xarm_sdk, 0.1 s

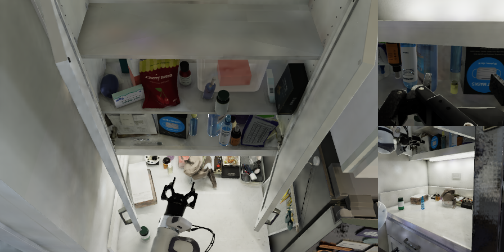R 490 86 553, 92 -39 -2, 39 92 2, 77. Camera -41 146 1744, 56 -8 -83, -13 -99 1
arm.set_servo_cartesian([490.2, 85.6, 552.5, 136.4, 88.6, 113.3])
arm.set_gripper_position(738)

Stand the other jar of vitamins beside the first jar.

arm.set_servo_cartesian([516.3, 53.8, 633.3, 177.8, 87.4, 155.6])
arm.set_gripper_position(734)
